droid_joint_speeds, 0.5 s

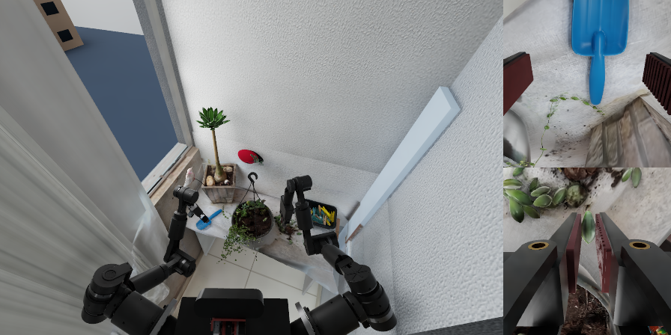R joints -47 88 106 -99 7 138 94, 473 -229 143, 1 -2 -100, -98 -21 -1, 11. L joints 29 110 -106 -86 10 124 -156, 527 252 110, 19 -13 -97, 71 70 5, 83. Camera -128 -46 1254, 68 0 -73, 1 -100 1

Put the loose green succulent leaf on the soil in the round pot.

[0.10, 0.13, -0.21, 0.13, 0.27, -0.33, -0.29, 0.86, 0.00, 0.00, 0.00, 0.00, 0.00, 0.00, 0.00, 0.00]
